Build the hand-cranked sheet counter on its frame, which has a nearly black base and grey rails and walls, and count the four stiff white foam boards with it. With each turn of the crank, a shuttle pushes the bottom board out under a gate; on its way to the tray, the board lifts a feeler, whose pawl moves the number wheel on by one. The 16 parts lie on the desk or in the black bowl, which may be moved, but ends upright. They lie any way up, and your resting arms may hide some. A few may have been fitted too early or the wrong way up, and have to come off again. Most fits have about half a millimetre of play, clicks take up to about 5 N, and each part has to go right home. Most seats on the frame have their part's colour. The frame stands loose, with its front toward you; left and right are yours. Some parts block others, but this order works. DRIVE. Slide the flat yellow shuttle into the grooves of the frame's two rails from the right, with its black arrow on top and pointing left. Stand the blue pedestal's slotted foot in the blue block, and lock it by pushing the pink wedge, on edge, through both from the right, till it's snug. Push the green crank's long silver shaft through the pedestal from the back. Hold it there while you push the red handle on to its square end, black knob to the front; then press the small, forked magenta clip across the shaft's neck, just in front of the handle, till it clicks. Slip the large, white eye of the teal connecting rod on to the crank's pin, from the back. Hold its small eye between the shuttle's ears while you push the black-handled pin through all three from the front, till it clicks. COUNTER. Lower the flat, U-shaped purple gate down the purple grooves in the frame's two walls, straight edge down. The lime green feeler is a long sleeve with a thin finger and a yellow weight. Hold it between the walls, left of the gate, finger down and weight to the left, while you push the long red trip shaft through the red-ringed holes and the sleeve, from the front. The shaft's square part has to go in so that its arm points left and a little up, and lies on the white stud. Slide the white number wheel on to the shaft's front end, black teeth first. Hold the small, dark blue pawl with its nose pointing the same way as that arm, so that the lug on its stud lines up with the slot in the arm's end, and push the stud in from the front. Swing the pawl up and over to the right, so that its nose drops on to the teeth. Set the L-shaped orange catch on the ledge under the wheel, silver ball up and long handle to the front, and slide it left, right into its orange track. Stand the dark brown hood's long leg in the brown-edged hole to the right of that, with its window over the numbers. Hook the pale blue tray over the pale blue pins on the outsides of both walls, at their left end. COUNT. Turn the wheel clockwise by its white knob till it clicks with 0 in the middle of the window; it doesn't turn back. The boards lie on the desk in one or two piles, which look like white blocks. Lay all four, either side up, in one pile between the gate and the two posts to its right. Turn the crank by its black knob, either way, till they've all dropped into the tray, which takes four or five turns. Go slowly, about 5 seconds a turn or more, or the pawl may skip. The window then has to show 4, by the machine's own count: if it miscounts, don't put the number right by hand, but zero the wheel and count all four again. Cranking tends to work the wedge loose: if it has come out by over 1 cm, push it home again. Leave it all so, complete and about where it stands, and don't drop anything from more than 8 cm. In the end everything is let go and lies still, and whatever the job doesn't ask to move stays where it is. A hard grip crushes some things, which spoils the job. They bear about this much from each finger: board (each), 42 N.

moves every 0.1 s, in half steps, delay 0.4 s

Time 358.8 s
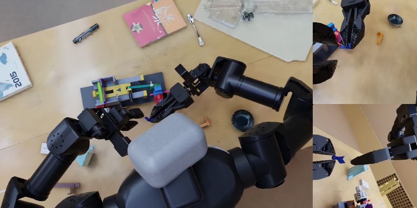C581 R491814284423520439452547575009e608764285 L482810285553584509438546436031e399765209

hold
hold
hold
hold
L506506500499504504488
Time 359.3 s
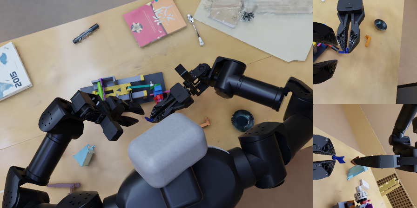C581 R491814284423520439452547575009e608764285 L483806286563577493439544434031e400766218

L515512501500506506488
L519514500501504504491
L513512498
L509512499
L509512499
L507510498
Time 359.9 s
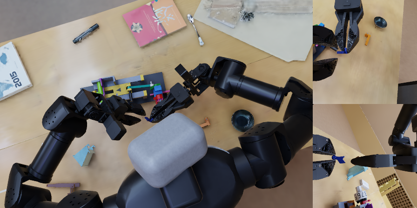C581 R491814284423520439452547575009e608764285 L485808286561579492436543436022e402767219

L507510498
L507512498e498498499
L506510496e496496499
L498506499500498500479
L496502501500498500479
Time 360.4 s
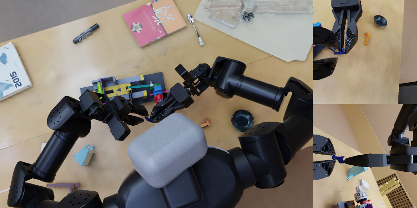C581 R491814284423520439452547575009e608764285 L487810286561579491436542436021e403769220

L496502501499500502487
L499500502500500500495
L499500502500498500495
L499500502500498500495
hold
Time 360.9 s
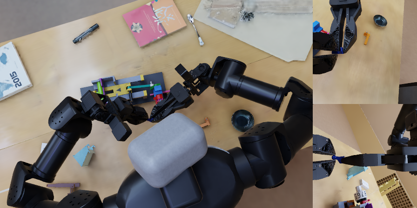C581 R491814284423520439452546575009e608764285 L488812286561579491436542436006e403768220

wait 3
R500500500500500500526
R500500500500500500526
R503498503500500500521
R506498508500500500509 L499502496
R508498509 L499502496
R508500513 L499502496
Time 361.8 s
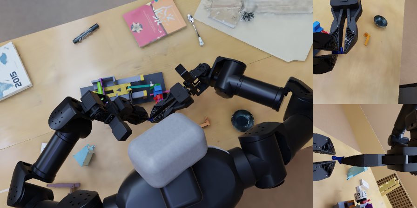C581 R491814284423520439452546575019e609764285 L488812286561579492437543435006e403769220

R508498513
R508498513
R508498513
R508498513
R508498513
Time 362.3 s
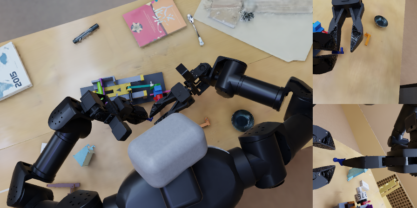C581 R492814284424519438452547574034e609764285 L488812286561579492437543435006e403768220

R505500510
R501500509
R502500507
R502500507
R502500507
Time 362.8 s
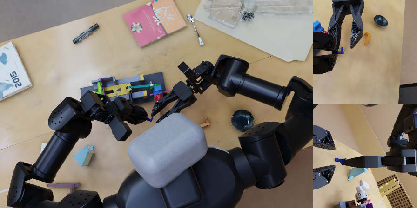C581 R494813285424519438452547574034e610763285 L488812286561579492437542435006e403768220

R500500506
hold
hold
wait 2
L491504501496498499495e500500500
L468512502483488494495e497498490
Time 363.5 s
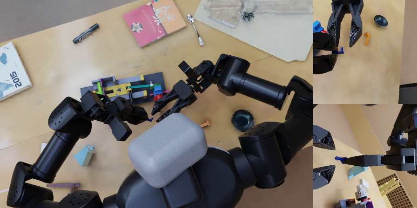C581 R494814286423520439452547574034e610763285 L488812286561579492437542435006e403768219

L434524509468474487495e490494480
L404530514458462481495e487490470
L380528518455454476495e484488465
L366520522458448473495e483486463
L359512523462446474495e485484463
L366506520470450475495e488484468
L387502516481458481495e489488475
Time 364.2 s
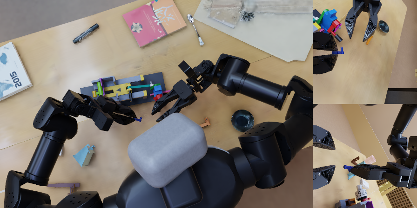C581 R494814286423520439452547574034e610763285 L474815287573567486456531416006e401767215

L425502510489472490495e493492483
L469500504497488497495e498496493
L493500502
hold
hold
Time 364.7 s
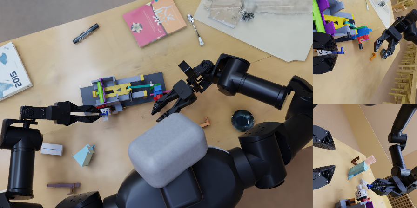C581 R494814286423520439452547574034e610763285 L444816291588547504499511401006e398764208

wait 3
L484516503493490496495e504504499
L458546505484472486495e508510494
L453556501482466485495e511512491
L477538492487484494495e507508492
L497508497
hold
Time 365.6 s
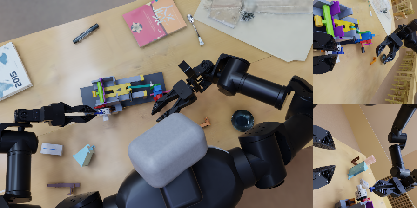C581 R494814286423520439452547574034e610763285 L439818292589544511508507401006e398764206

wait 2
L503500503
L502502505
L503502503501500498495
L503504503
L502502505
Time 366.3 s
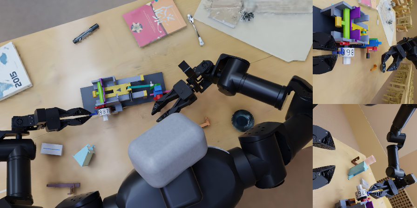C581 R494814286423520439452547574034e610763285 L435824292590541517519500402006e399765206

L502500507
L500500506
L501502504
L499502504
L499502504
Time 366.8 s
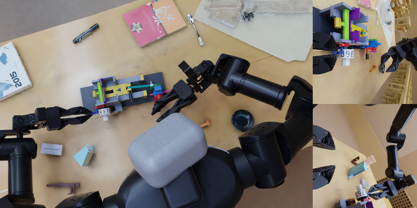C581 R494814286423520439452547574034e610763285 L435825293590540518519500402006e399766207

L501502504
L501502504
L498502506
L498502506e495494513
Le495494509
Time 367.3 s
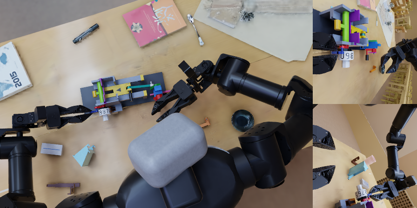C581 R494814286423520439452547574034e610763285 L435825294590540518519500402006e400766208

hold
hold
hold
hold
L499500502
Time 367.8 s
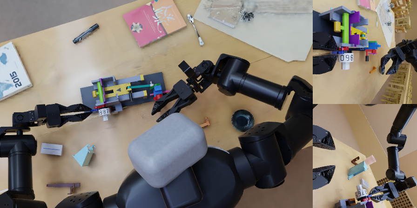C581 R494814286423520439452547574034e610763285 L435825295590540517519500402006e399766210

L499500504
L498500506
L500500506
L500500506
hold
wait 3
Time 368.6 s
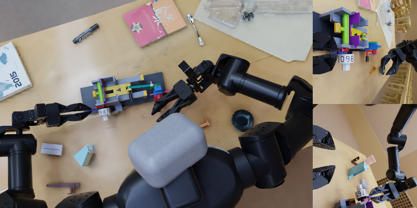C581 R494814286423520439452547574034e610763285 L434825296590540517519500402006e399766210

hold
L501498503498500512495
L501496503496500524495
L500494500494500530495
L500494500493500532495
L500492500495500532495
L500492500495500532495
L502492501495500532495
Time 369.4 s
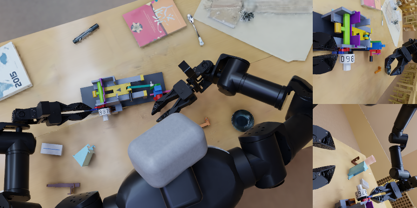C581 R494813286423520439452547574034e610763285 L435824296585550515518499402006e396762208

L502492501495500532495
L502494501496502530495
L502494501496502530495
L504492501495502532495
L504492501495502532495
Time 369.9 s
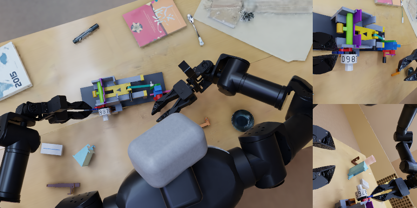C581 R494813286423520439452547574034e610763285 L435823296569571512519498402006e390753205

L504494501496500530495
L506494502496500530495
L506494502496502530495
L506496502494502530495
L506496502493502532495
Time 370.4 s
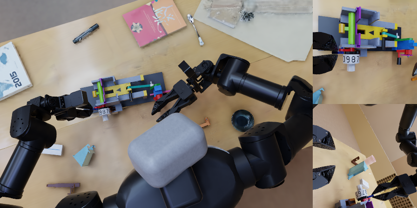C581 R494813286423520439452547574034e610763285 L435822296544590507519499402006e389751209

L506496502495500532495
L504498501498500518495
hold
hold
hold
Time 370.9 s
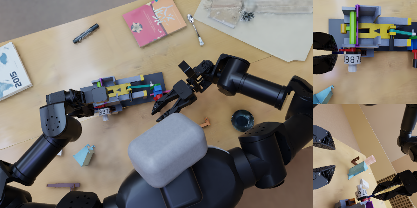C581 R494813286423520439452547574034e610763285 L436821296516599502519499402006e391753220

hold
L500498500500500500509
hold
L503498499
L506498500
L508496501e494486511
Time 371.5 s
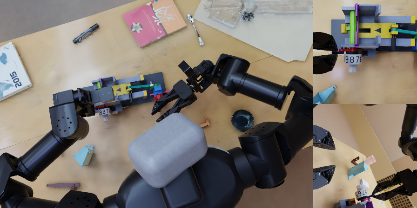C581 R494813286423520439452547574034e610763285 L437821296511599501519499402006e392753225

L510496501e494484513
L510496501
L512500502
L514500503
L516500503
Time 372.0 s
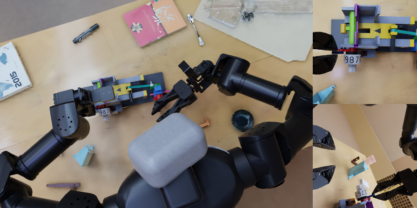C581 R494813286423520439452547574034e610763285 L437820296511599501520499402006e392752226

L516500501
L516502501e498492512
L516504503e498490512
L512502502
L512504502
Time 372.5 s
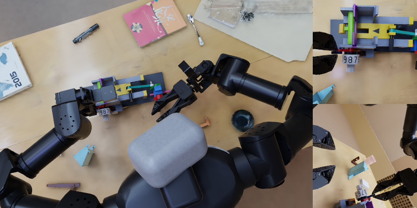C581 R494813286423520439452547574034e610763285 L438820297511599501521499402007e392751228

L512506502
L512506502
L512506502
L508506501
L506504500
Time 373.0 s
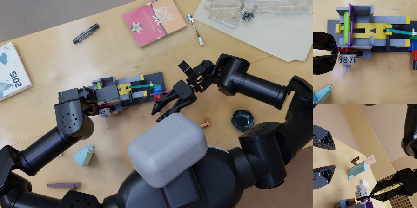C581 R494813286423520439452547574034e610763285 L441821297511599501520499402007e392751230

L504502499
hold
hold
hold
L500500500500500500514
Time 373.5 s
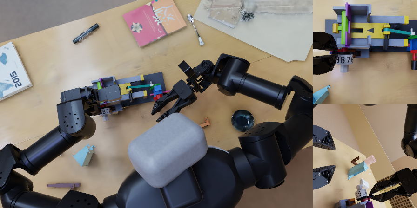C581 R494813286423520439452547574034e610763285 L442821297511599502520499402007e393751230

L500500500500500500511
L497488497498500499508
L497476497
L494468500
L492466499
L492480499e490478503
L494492500e493484502
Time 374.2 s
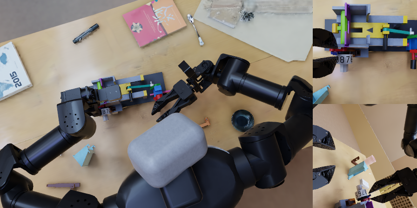C581 R494813286423520439452547574034e610763285 L442820297512599501519499402016e393751231

L494498498
L497500497
L497500497
L497500497
L497500497
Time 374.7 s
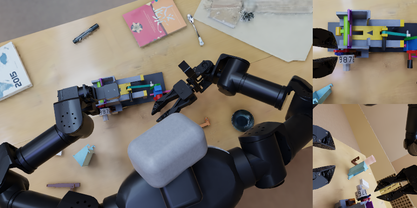C581 R494813286423520439452547574034e610763285 L442815298512599502519500402016e391747232

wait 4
R510514495504500495500e510492497
R541550486516502478500e530474491
R586592479529502459500e556448483
R627612476542500447500e570424480
R654608481553498444500e574402481
